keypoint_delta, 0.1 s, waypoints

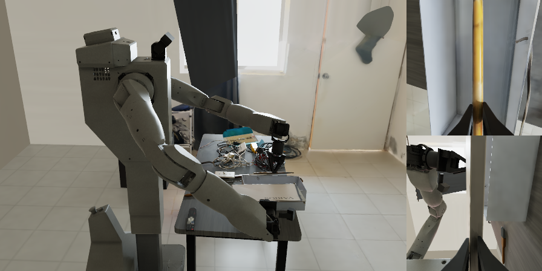R 264 767 1298, 14 4 99, 0 100 -4, 9. L 346 768 1595, -16 94 -29, -5 28 96, 10. Base. Camera 931, 0 34 94, 100 0 0

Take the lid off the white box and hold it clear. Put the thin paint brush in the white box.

R500499500500511500500493500 L504501495500497489499502508 B500500500
